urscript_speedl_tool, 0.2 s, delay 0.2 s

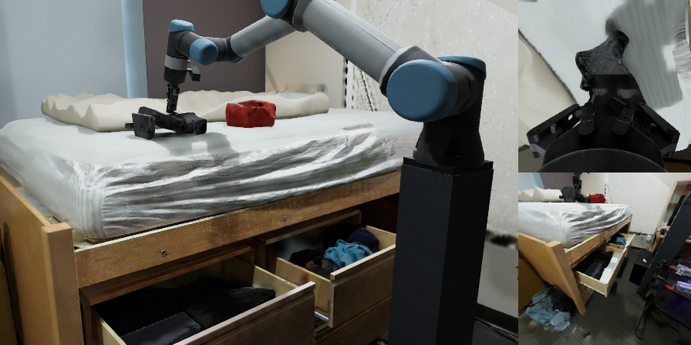R -314 117 1501, -22 94 25, 25 31 -92, 31. Camera 203, 0 22 97, 100 0 0

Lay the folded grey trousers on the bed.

speedl(in_tool([-0.006, -0.006, -0.100, 0.00, 0.00, 0.00]), a=5)
rq_move(162)
